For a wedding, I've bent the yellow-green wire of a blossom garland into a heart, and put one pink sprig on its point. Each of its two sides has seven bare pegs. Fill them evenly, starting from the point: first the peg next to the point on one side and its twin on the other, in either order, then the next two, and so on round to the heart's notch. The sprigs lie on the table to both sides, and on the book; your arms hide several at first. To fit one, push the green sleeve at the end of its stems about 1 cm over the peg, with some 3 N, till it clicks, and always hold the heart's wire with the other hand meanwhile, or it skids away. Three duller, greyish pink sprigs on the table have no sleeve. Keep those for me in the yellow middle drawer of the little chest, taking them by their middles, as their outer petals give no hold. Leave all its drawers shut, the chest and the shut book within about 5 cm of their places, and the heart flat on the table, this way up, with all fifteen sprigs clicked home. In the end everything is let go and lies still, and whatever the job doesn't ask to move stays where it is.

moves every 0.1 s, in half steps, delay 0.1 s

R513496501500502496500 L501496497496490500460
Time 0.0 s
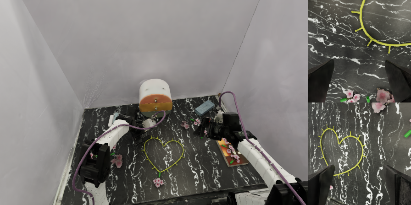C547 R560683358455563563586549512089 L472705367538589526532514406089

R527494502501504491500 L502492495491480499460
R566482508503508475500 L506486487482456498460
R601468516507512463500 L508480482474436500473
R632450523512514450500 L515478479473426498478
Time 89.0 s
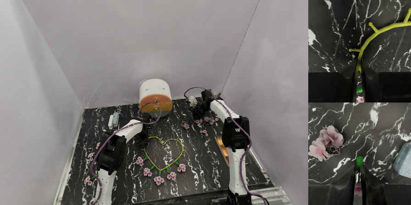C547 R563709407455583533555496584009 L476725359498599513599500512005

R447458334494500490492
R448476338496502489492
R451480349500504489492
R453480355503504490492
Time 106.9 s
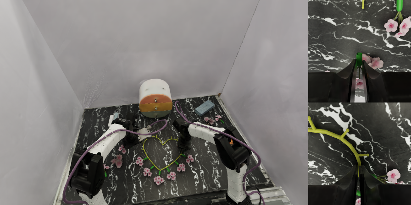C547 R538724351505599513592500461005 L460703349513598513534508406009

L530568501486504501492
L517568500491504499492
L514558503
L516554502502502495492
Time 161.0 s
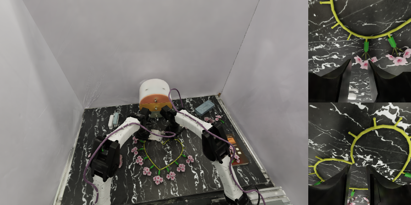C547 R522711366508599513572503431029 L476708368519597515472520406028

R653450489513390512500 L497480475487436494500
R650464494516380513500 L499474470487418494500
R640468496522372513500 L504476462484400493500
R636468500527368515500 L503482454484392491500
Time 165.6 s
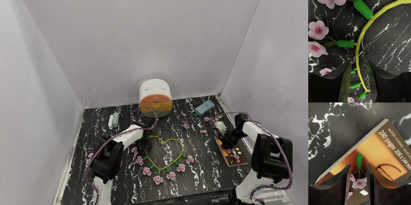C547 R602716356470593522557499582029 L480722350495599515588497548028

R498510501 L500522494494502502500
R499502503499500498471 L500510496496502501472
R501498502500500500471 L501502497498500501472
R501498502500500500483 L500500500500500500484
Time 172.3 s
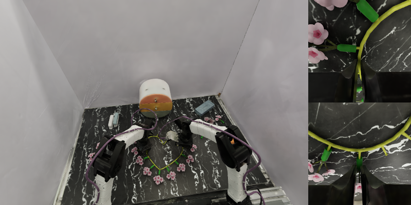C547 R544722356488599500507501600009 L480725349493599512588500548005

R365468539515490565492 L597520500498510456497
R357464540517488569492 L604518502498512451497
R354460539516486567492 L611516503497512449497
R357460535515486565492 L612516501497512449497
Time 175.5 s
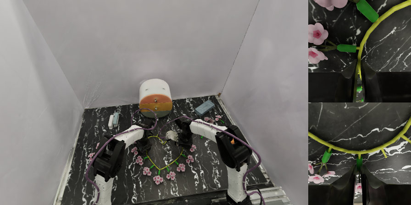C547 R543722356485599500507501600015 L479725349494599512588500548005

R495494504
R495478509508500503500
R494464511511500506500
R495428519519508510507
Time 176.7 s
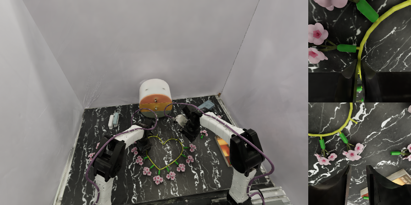C547 R552703362488598517564495577028 L479725349494599512588500547005

R609504569509648501500
R595516566517646504500
R585524563523644504500
R564536558528632506500
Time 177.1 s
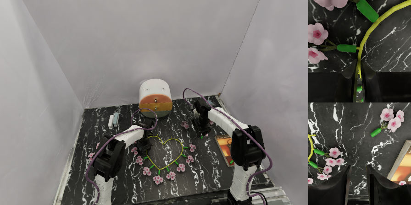C547 R567705369501598521598495518028 L479725349494599512588500547005

R551550553530620505500
R538558541527602504500
R531554541529588502500
R527540541526566500500
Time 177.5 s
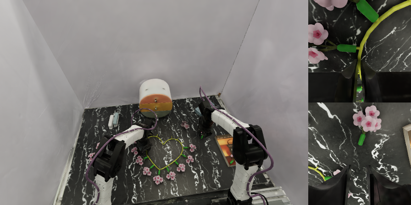C547 R572711372511596525593499464028 L479725349494599512588500547005

R524530540523550499500
R525518535518532497500
R524512529515522494500
R525510525512514493500
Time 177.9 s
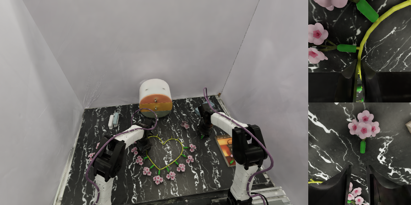C547 R572715374514595528584504446028 L479725349494599512588500547005

R527510519510510492500
R526508518508508493500
R524506518508506493500
R524504516506506493500
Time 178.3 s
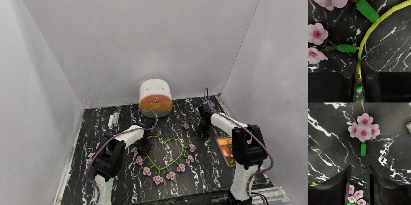C547 R572715375515594530582505443028 L479725349494599512588500547005

R518506512504504494500
R510504504
R504504500
hold
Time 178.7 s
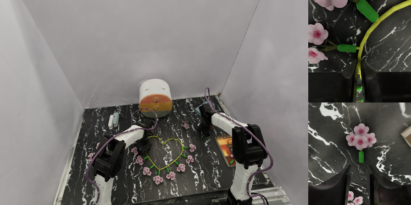C547 R575716377519593532581504441028 L479725349494599512588500547005

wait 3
R500510500496498501500
R500520500496498500500
R500532500493498498500
R498536501493498498500
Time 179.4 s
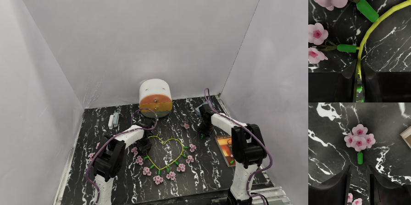C547 R576718377519593530581502441028 L479725349494599512588500547005

R499532503494498500500
R497526503
R498514505
R498506505
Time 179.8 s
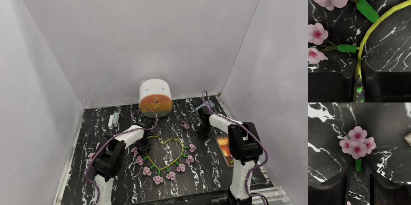C547 R576723376520594527581500441028 L479725349494599512588500547005

R497502503
hold
hold
hold
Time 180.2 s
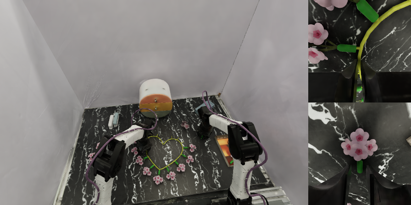C547 R576723377520594528581500441028 L479725349494599512588500547005

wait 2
R499502498498498501472
R499502498498498501472
R497500499498498501483
R497500499498498501492
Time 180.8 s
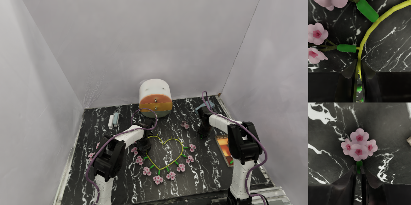C547 R576724377520594527581500441009 L479725349494599512588500548005

R497500499498498501492
R497500499498498501492
hold
hold
hold
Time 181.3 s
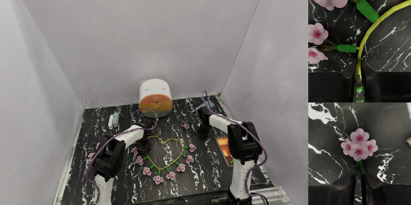C547 R576724377520594527581500442009 L479725349494599512588500548005

hold
R497484503503500501492
R497468508507500502492
R494426511519502503492
R491386516527504502492
R478360504527514498492
R468346495525526492492
R445372487521536487492
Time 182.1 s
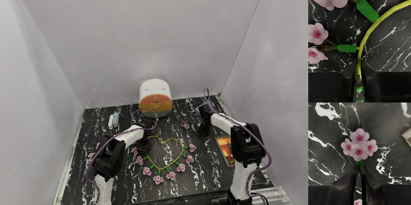C547 R575715377519593531580503440009 L479725349494599512588500548005

R427408473515540483492
R438444464509540486492
R458460469507536486492
R472474479509536486492
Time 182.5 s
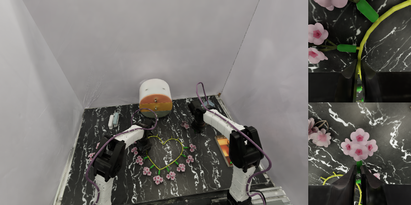C547 R561704374526591533574504433009 L479725349494599512588500548005

R474482484509536484492
R454498482511540478492
R430506476515544477492
R450530481516544476492
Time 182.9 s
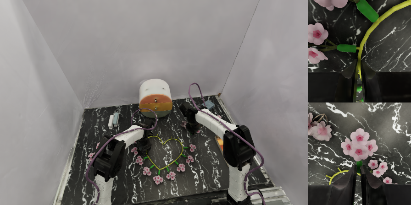C547 R554704371535589529564500423009 L479725349494599512588500548005

R480550487516544476492
R514552497516538481492
R526546507517530484492
R521532509515518488492
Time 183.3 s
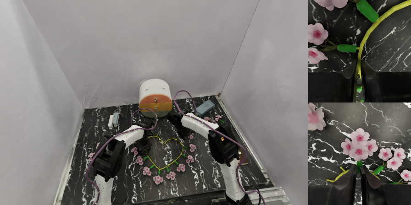C547 R546714368545586524551496414009 L479725349494599512588500548005

R516526507513512490492
R508518510512508493492
R509514505511506496492
R509510505509504496492
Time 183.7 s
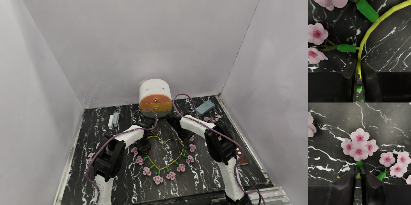C547 R547720368548585522547497412009 L479725349494599512588500548005

R508508503509504496492
R506502504509504496492
R507498502507504495492
R509496501507504495492
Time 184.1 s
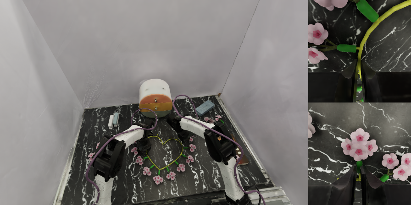C547 R546721369547585523547498412009 L479725349494599512588500548005

R508496499506504493492
R508496499506504493492
R508496499506504493492
R511496500506502493492
R511496500504502494492
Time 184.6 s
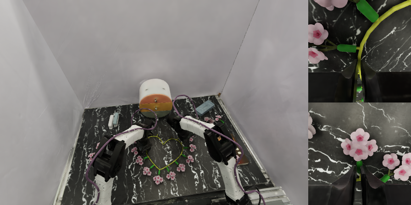C547 R547721369548585523546499411009 L479725349494599512588500548005

R507496502
R501492504
R500494504
R497494503
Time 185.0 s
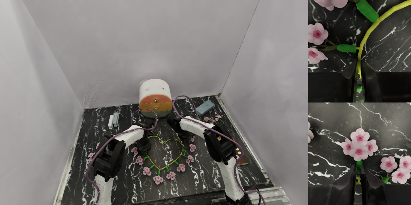C547 R548722369550583524545499411009 L479725349494599512588500548005

R497494503
R496496501
R496496501
R496496501
R496496501
R496496501
R496496501
R496496501
R496496501
R492496501500498504492
R487496501500496506492
R487496501500496506492
R488496498498496505492
R490496497498496505492
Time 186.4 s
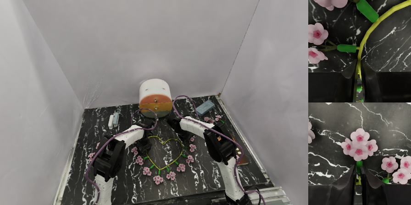C547 R548722369550583525545499411009 L479725349494599512588500548005

R491496495
R491496495
R491496495
R493494494
R494494496
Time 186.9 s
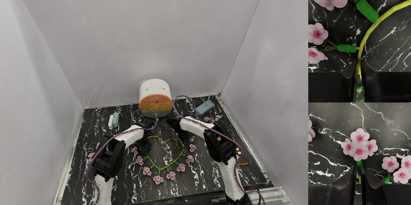C547 R547722369549584524546499411009 L479725349494599512588500548005

R497494499
R499496498
hold
hold
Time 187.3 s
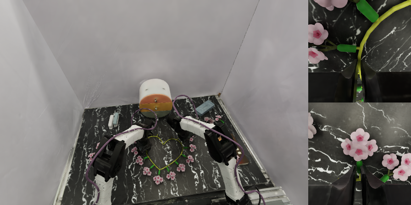C547 R547721369547584525547500411009 L479725349494599512588500548005

R504502499
R504502499
R504504499
R504502499
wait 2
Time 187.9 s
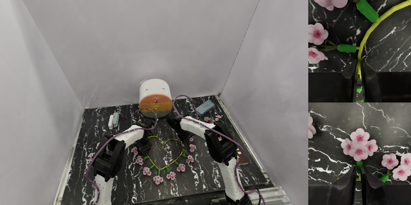C547 R547721369548585525547500411009 L479725349494599512588500548005

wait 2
R491504499498500505492
R480508499496498510492
R475508497494498513492
R473508498495498515492
R474508495494498513492
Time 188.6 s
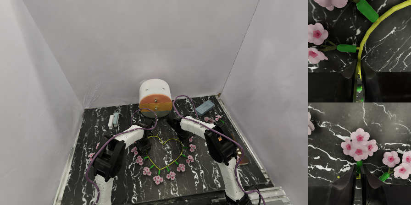C547 R545722368545586523547500412009 L479725349494599512588500548005

R473508496493498516492
R452506493493496524492 L522516511503496490497
R432506491492496533492 L544530524505494481497
R410506484489494543492 L573524544515492466497
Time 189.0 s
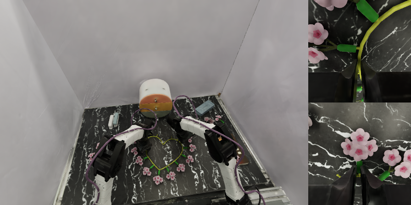C547 R544722367542588522548499412009 L479725349493599511588500548005

R385506477486494553492 L601516565525490454497
R378506473486492557492 L610512570527490448497
R376504474485492555492 L616508575528490446497
R376504474485492555492 L614508575528490446497
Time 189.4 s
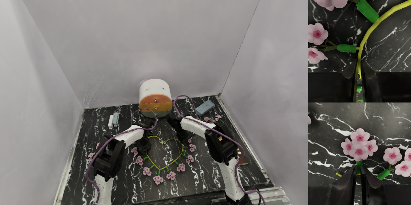C547 R544722367540589521547499412009 L479725349494599511588500548004

R376504474487492555492 L614508575529490448497
R397506479490494545492 L593516560522492459497
R416506484492496535492 L570522545516492470497
R433504488494496528492 L555524534513494478497
R449502490497498520492 L537528524507496486497
R461502494498498516492 L526526516505496491497
R473500496499500509492 L516524507503498497497
R481500497500500504492 L508518503502498499497
R490502497500500500492 L501514502501500502497
R493502498500502500492 L501506502
R497502497501502497492 L501498502503500501497
R495502498
R495502498
R495502498
R495504498
R495504498
R495502498
R495504498
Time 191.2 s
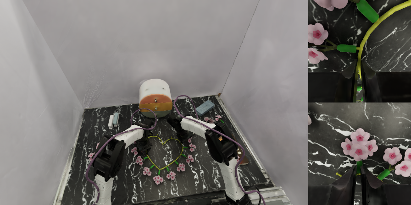C547 R544722367540589521547500412009 L479725349494599511588500548004

R495504498
R496504500
R495504498
R495504498
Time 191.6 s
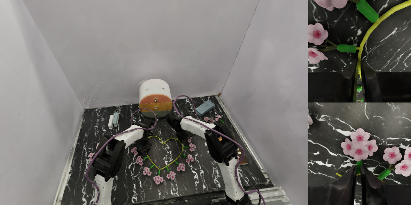C547 R543722368541589522546501411009 L479725349494599511588500548005

R495504498
R496504500
R495504498496498501514 L500496500501500502519
R495504498498498501514 L500492500501500502519
R493500498499498503513 L500484500500500500516
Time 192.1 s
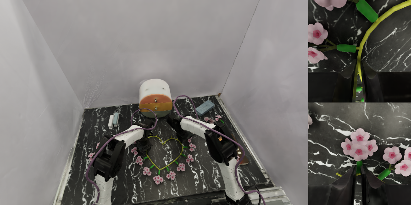C547 R543722367540589522546501411015 L480725349494599512588500548013

R501498502 L495476498
R506480510505502502500 L494460502503500497500
R508464514510502503500 L496444506507500495500
R501428514511494506500 L492412507514498492507
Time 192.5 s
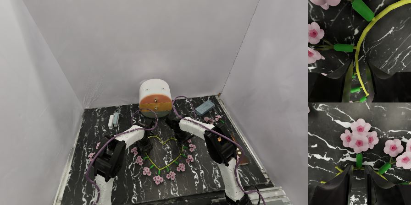C547 R541722366539590521548500412022 L480724349494599513588499548022

R497394514513484510500 L488382509522496489507
R486380493497452508500 L452380498517484493505
R481382473481422501500 L414394483508472499500
R469414443462390491500 L360434467496458506500
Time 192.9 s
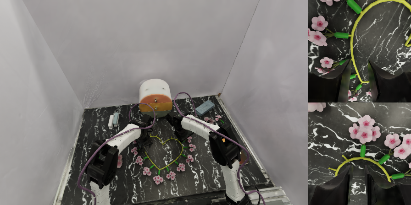C547 R538712366532591526556504417022 L480710352499597525586488549028

R462446420451370485500 L318470458487446511500
R456470406448356482500 L302492452484442513500
R453480403448350484500 L303496453488444513500
R450488408454348488500 L310496455492446512500
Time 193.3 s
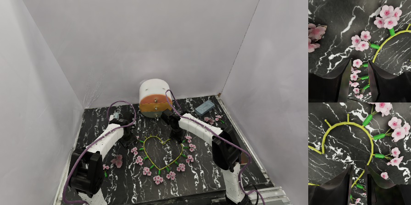C547 R529704355521595523592489463022 L455704350489597523570491571028

R448492413460346490500 L315494457496448512500
R445496416465344494500 L318494460498450512500
R442498420469344497500 L322494463501452513500
R443502426473342502500 L342508470503454512500
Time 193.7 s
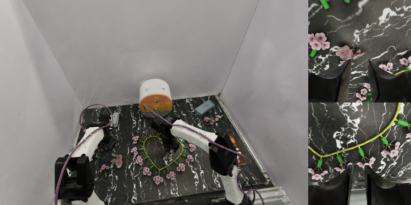C547 R518703340510598514592485537022 L426704345478596517545494589028

R443506432479342506500 L359522476505458513500
R451520446485344510500 L403542485505466513500
R455536458490346517500 L436556491506470510500
R467548477495356519500 L467552498505478507500
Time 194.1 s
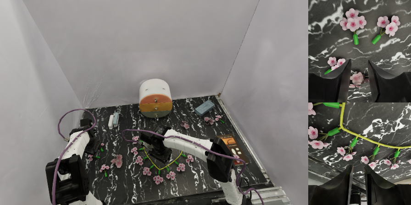C547 R509705326501600505541495591022 L406707342468594514524493597029

R467544494500368526500 L478546500502482506500
R466532511504388533500 L484530502499488503500
R467526520507404534500 L486520497498492501500
R469516521507428529500 L488516492496496500500
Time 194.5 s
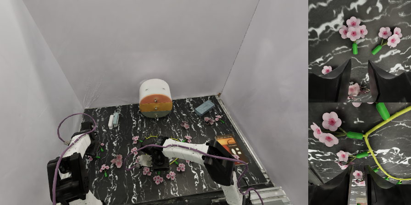C547 R508715321496600496483503598022 L404712343464592515517490598029

R472508522508446527500 L490514487494496500500
R476498520506466521500 L492514486493498498500
R483492517505480517500 L493514483491498499500
R487486516504488516500 L494514485493498498500
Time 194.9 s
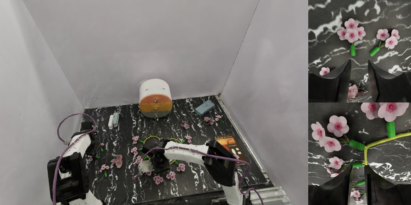C547 R506719322490599495459500591022 L404712344464592516516489598029

R491486514503492514500 L496512484493500498500
R494486513503494512500 L497506486
R496486512504496511500 L499502492
R496486510504498509500
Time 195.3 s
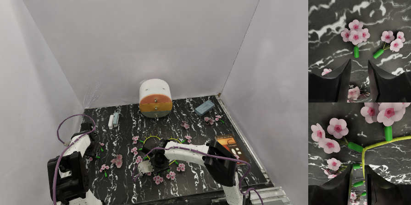C547 R505718322487599495456499590022 L403714342464592514515491599029

R497490510502500506500
R499498509
R502504506
R501504504
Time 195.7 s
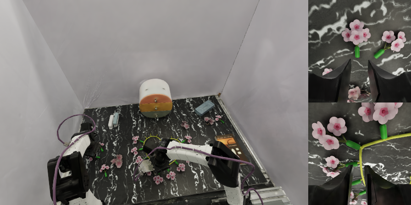C547 R504716323484599496455496589022 L403714342464592513515492599029

hold
hold
hold
hold
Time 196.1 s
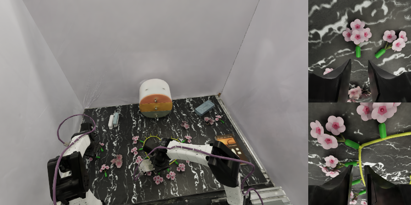C547 R504716323483599496455496589022 L403714342464593513516493599029

hold
R500512500 L499512503497494499500
R499522503499502496500 L497524503495488498500
R499534503498502494500 L497540503492490497500
R499544503497502493500 L498544505492490497500
R499546503495502493500 L496534510496492500500
R499542503497502493500 L493526516500494500500
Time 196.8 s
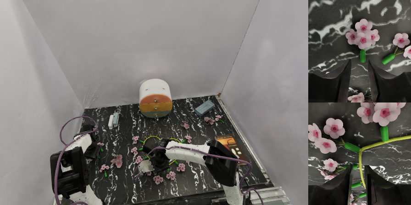C547 R504719323485599496455497589022 L404720340466594506514499599029

R497530503 L492514518503494503500
R497522503 L492504523508494503500
R495514504 L492498523508494503500
R495510504 L492498523508494503500
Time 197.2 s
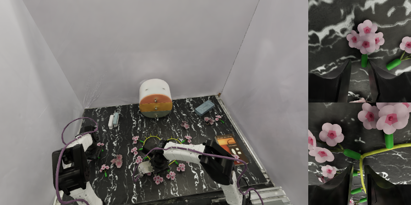C547 R504723323488599494455500589022 L404724339468595502514503599029

R497510503 L491498521508494503500
R497510503 L492498523508494503500
R497510503 L492498523508494503500
R499508503 L493498520508494503500
